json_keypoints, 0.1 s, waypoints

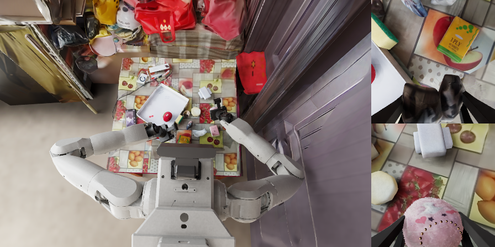R 565 -191 83, 59 22 -78, 33 -94 -1, 62. L 386 110 87, 14 -40 -91, -94 -33 0, 55. Camera 21 -1 1416, 32 1 -95, 2 -100 0
{"right": {"points": [493.9, -217.3, 176.5, 551.1, -152.6, 83.6, 578.2, -229.9, 82.5]}, "left": {"points": [368.8, 158.3, 196.1, 350.4, 97.7, 87.5, 420.9, 122.6, 87.5]}}

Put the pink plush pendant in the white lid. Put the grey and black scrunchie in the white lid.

{"right": {"points": [498.2, -216.9, 181.7, 560.2, -158.8, 89.9, 582.6, -225.6, 89.8]}, "left": {"points": [393.8, 176.5, 194.3, 383.8, 119.7, 85.0, 439.5, 139.5, 85.6]}}
